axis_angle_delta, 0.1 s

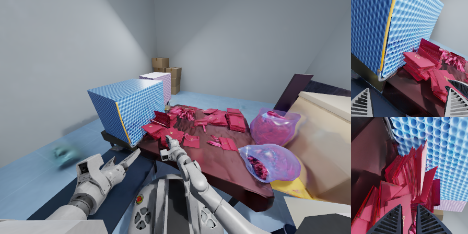R 435 68 122, 89 36 -26, 24 10 96, 23. L 204 253 234, 92 -2 -39, 12 -94 32, 119. Base. Camera -115 25 661, 85 -3 -53, -2 -100 2

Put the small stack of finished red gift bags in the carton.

right position: -1.5 -4.0 1.0; rotation: -0.22 0.46 -0.86 2.8; gripper: 3.0
left position: 0.0 0.0 0.0; gripper: 11.9
base: 0.0 0.0 0.0
